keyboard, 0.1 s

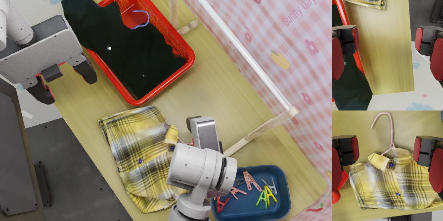R 91 1061 117, -3 97 23, 15 23 -96, 106. L -273 962 269, 4 100 -8, -91 0 -41, 106. Camera 1187, 0 98 20, 100 0 0

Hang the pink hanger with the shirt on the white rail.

R> d2 f7 w1 x19
